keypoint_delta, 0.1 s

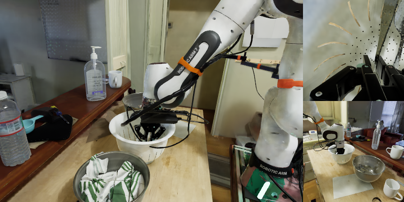R 6 456 616, -6 99 -8, -98 -8 -17, 18. Camera 511, 2 38 92, 100 -5 0

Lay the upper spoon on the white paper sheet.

R497499499494500495503500496
